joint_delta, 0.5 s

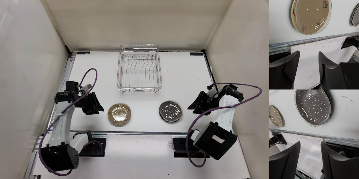R joints -36 66 55 -77 -36 -11, 165 -307 159, 35 46 -81, -31 -76 -57, 40. L joints 9 57 52 -70 33 -10, 159 229 164, 28 -50 -82, 16 -82 56, 39. Camera -168 19 952, 51 1 -86, 0 -100 -1

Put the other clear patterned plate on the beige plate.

R500500500500500500499 L500505505500505499501
